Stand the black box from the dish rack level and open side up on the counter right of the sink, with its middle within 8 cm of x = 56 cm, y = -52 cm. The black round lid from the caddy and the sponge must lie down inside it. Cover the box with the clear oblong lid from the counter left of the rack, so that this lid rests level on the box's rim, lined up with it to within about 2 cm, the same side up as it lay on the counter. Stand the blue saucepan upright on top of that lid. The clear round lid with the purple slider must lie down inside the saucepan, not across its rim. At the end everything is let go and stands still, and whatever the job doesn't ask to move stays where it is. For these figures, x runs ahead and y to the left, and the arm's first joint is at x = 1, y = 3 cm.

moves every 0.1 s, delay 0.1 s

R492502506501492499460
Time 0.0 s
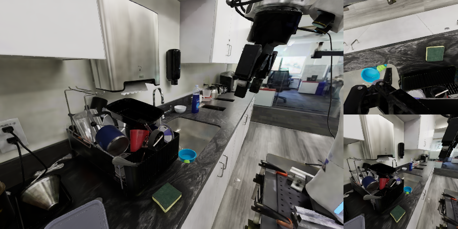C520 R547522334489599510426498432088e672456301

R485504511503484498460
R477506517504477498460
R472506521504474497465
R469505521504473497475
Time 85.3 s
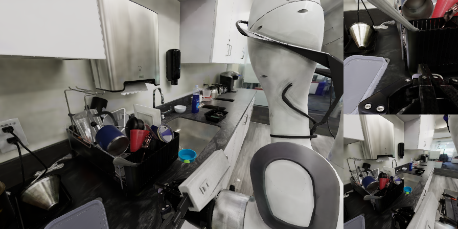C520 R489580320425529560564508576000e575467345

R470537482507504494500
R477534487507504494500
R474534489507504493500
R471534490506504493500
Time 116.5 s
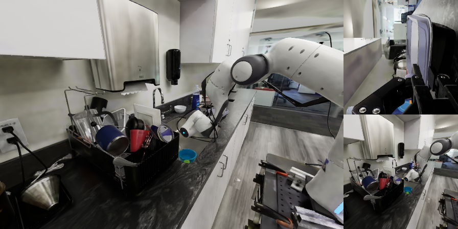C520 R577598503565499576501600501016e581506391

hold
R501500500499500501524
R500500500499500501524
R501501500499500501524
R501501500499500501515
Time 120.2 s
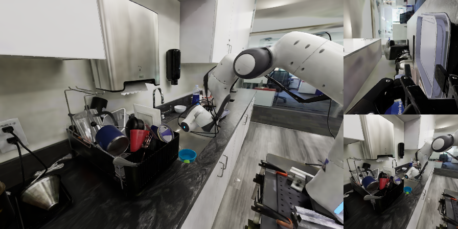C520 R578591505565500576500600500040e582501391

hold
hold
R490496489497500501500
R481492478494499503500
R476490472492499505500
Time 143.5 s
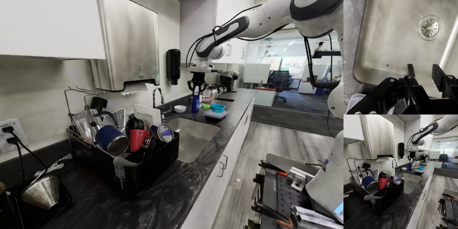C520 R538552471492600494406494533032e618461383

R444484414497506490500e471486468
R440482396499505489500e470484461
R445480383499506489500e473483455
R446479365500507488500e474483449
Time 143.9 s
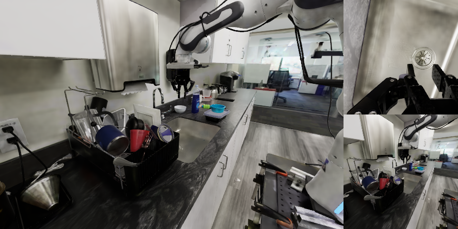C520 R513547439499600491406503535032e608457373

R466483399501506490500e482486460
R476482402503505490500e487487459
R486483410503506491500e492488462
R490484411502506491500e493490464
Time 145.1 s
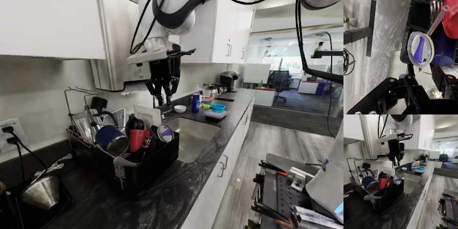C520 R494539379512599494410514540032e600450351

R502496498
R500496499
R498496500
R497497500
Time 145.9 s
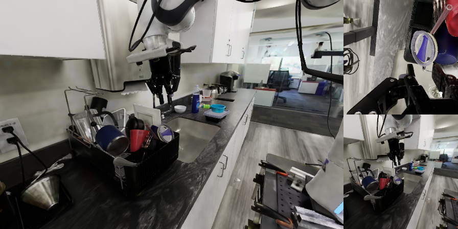C520 R496538378514599494411516542032e600450350

R498502500
R498502500
R498502500
R499502500
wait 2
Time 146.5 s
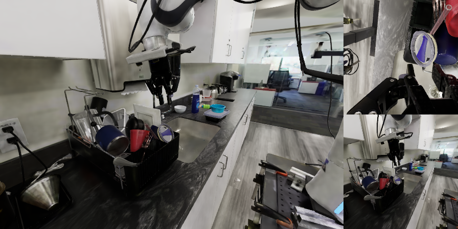C520 R495538378515599493411516542032e599450351

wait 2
R491511499498500497500
R482523499497501494500
R474534499496501491500
R468541501496501490500
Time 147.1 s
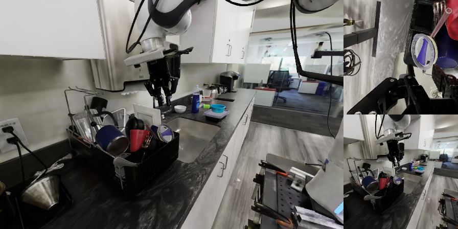C520 R494541377517598491411519542032e596453353

R470544502496501490500
R475543502497501492500
R485539502498501495500
R494532502500501497500
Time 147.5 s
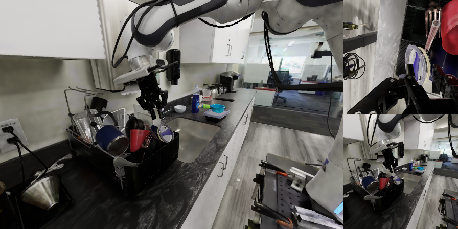C520 R487554376526596487413530541032e584463359

R500521503
R501515503
R501512503
R502513502503500502500
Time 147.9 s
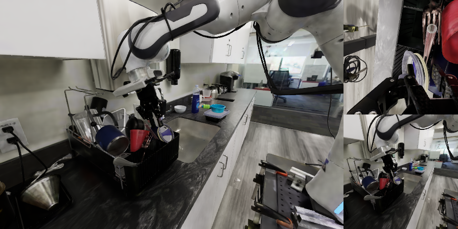C520 R487561375530594484415533540032e581468362

R502512503503500502500
R502513503503500502500
R503513503503500502500
R503514503503500502500
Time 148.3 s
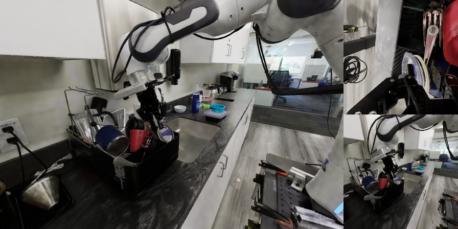C520 R487564375530594484415534540032e580468362

R503514502503500502500
R503513503503500502500
R502510503503500502500
R502507504503500503500
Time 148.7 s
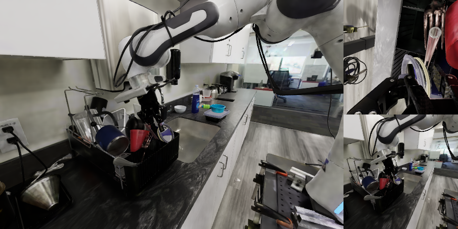C520 R488566374530594484415534540032e580468362

R501505504503500503500
R501504504503500503500
R502504504503500502500
R502503504503500502500
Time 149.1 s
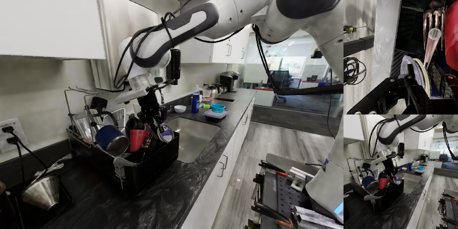C520 R488567374529594484415533540032e580468362

R503502504503500502500
R504500503
R504498502
R504498502
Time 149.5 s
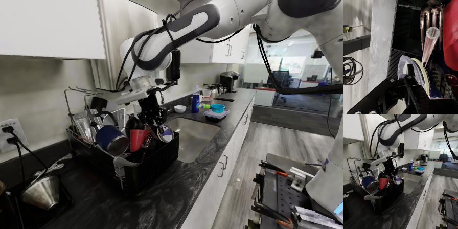C520 R488569375528595486414531541032e581468362

R502498500
hold
hold
hold
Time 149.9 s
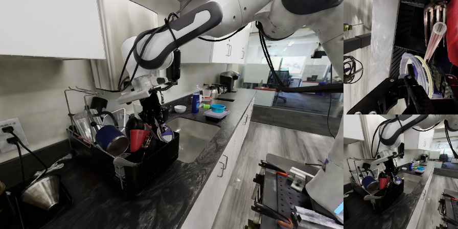C520 R489568376528595487414530541032e582466361

hold
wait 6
R498501500499500500468
R498501500499500500468
R498501500499500500471
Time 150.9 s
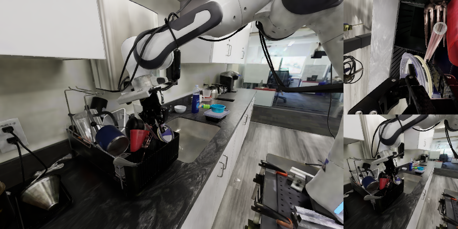C520 R489568376528595487414530541026e582466361

R498501500499500500476
R498501500499500500476
R498501499499500500476
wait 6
R494481502
R490462505
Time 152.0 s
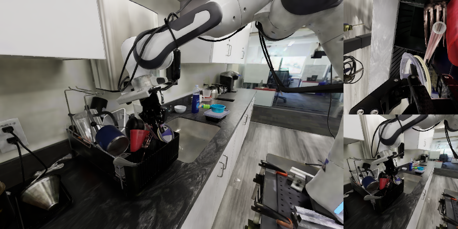C520 R489568376528595487414531542024e582466361

R501448508500495502490
R512439510501491504490
R535440510502486504490
R555444508502483504490
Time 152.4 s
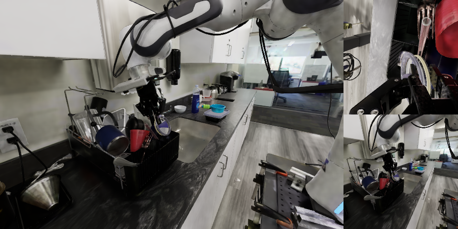C520 R486557378525596487412528538023e584465360

R570449507503481504490
R563465503503486502490
R565470503504486503490
R566473503504485505490
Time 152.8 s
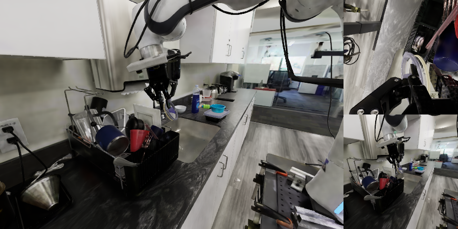C520 R496543381522597491406523525023e595454355

R571470504505483506490
R560477504505487504490
R547486501505492502490
R532496498504496501490
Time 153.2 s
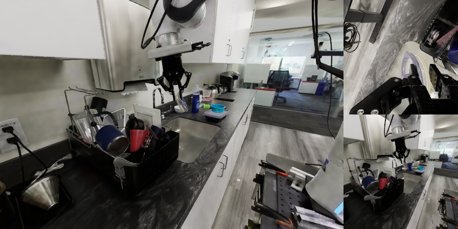C520 R509534383518598494402518512023e607446346

R523503498503497500490
R518505500502498500490
R516504501
R515502500
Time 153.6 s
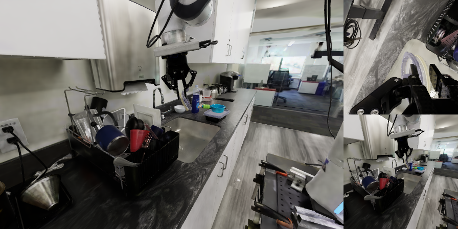C520 R512534383517598496402517510023e611444342

R513501498
R509501497
R505501497
R501501498
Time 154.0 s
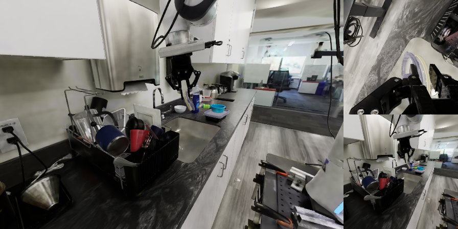C520 R515534383517598498402517510023e613443340

hold
R498501501
R497501501
R497501501
R497501500
R497501500
R497501500
R497501500
R497500500
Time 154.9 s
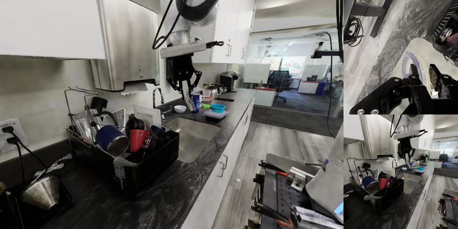C520 R516534382517598498402518510023e614443339

R497499500
R498498500
R498498501
R499498500
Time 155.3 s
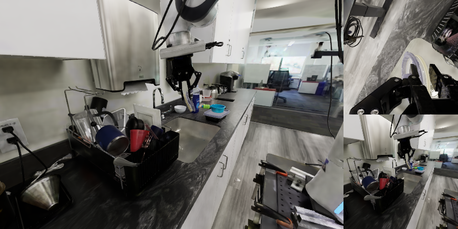C520 R516534382517598498402517509023e613443339

hold
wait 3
R501500504e500500501
R500500518500498501490e497502507
R499500540500496502490e494504516
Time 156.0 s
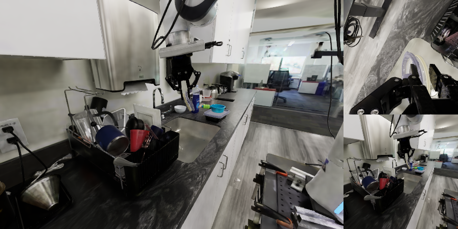C520 R515534383517599498402517509023e613443340

R500501569499494503490e490507527
R503504597500492504490e486512539
R508509621501490504490e483517550
R518515639502488503490e483522558
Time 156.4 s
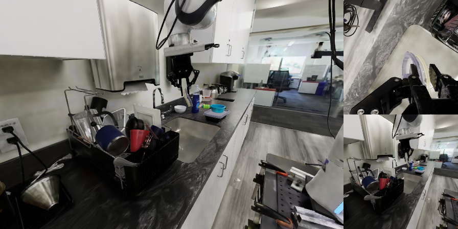C520 R516533401514599497401514504023e611445346

R514514604502491502490e486518545
R524517611502490501490e488522548
R538520621504488500490e490526551
R531513595505490499490e493521538
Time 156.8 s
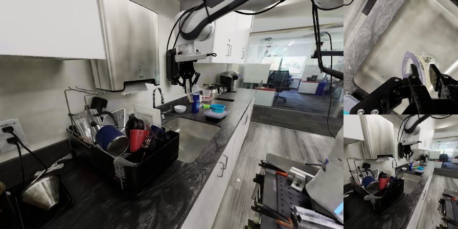C520 R524538435512599499401512494022e608450361

R549518611505489498490e495526545
R565523620506487495490e497532549
R551517594506489495490e498526538
R568522602505488493490e500531542
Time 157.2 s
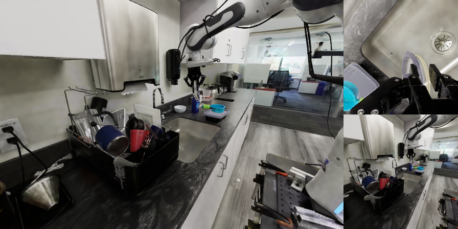C520 R541544467514599503402514485022e608457373

R580524603505486491490e502535544
R561517580505489493490e501528532
R573519582505488491490e505531534
R579519578505487489490e506533533
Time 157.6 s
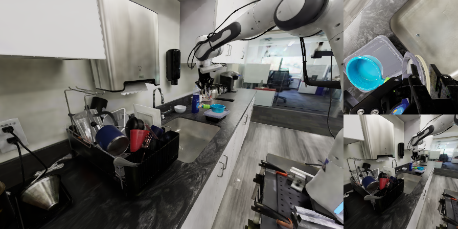C520 R564551493520598507405521475022e610465384

R587517578505486487490e508535533
R585516570504487487490e508534531
R570512557503489489490e507530526
R546507541502491491490e503523518
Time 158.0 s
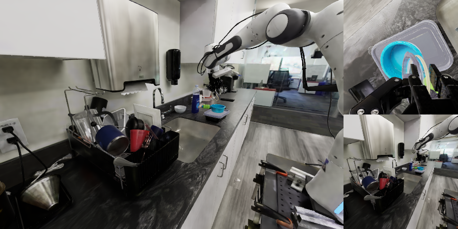C520 R590557512529595512412531465022e613473393

R522500526503494494490e499515510
R507496516503496496490
R501494511503497497490
R501493509503497497490
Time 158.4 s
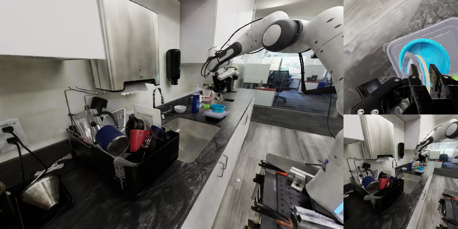C520 R598560518532594513414534461022e614478397

R502494508503498497490
R503495507502498497490
R503496506502498497490
R502498505
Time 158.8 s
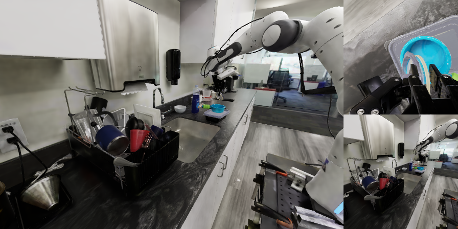C520 R598559519533593514415536461022e614478397

R501499503
hold
hold
hold
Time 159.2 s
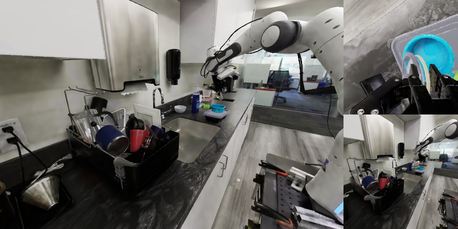C520 R598558520534593516416538460022e613479397

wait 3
R501515499
R501530498
R502537497
R503541496
R503537495
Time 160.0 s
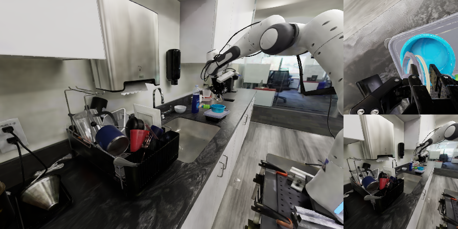C520 R598565521534593516417538459022e613480398

R503529494
R502523494501503501490
R502518494501503501490
R502515494501504501490
